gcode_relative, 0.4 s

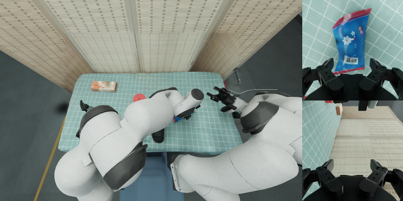R 510 -456 197, 57 82 0, 0 0 100, 85. L 377 -250 86, 0 0 -100, -89 -46 0, 85. Camera 150 -21 876, 38 1 -92, 1 -100 -1

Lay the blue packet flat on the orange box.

T2 G91 G1 X-2.4 Y3.0 Z-39.8 A0.5 B0.5 C0.1 S84.9
